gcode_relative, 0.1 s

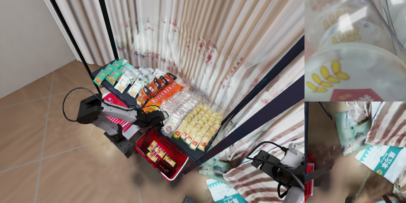R 275 -354 306, 45 1 -89, -1 -100 -1, 94. L 264 170 70, 64 -2 -77, -29 -93 -22, 72. Camera -85 -67 867, 45 38 -81, 65 -76 0

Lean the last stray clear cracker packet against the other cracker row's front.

T2 G91 G1 X2.0 Y0.2 Z-10.2 A1.2 B1.7 C0.2 S69.3
